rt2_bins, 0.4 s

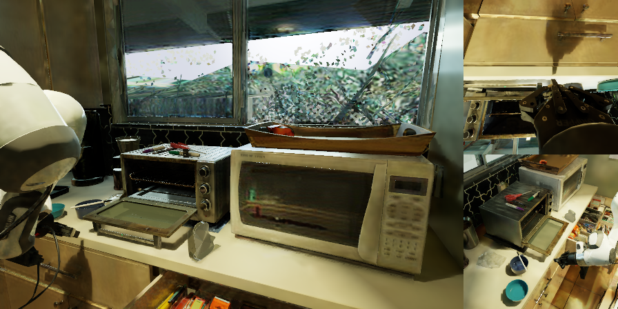R 472 227 29, 78 12 -62, -14 99 1, 0. Camera 32 -610 437, 86 48 -18, 49 -87 -1

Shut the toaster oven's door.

0 144 130 128 128 128 128 255
